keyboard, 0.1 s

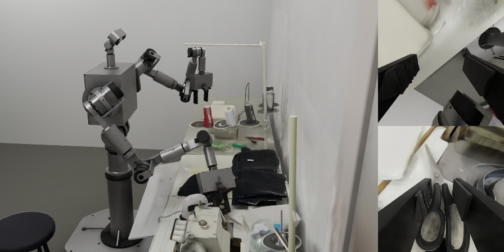R 136 852 1357, 21 77 -60, -94 -1 -35, 33. L 71 670 2291, -2 100 2, -76 0 -65, 72. Camera 884, 0 34 94, 100 0 0

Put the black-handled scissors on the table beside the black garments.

R> r6 w1 x33
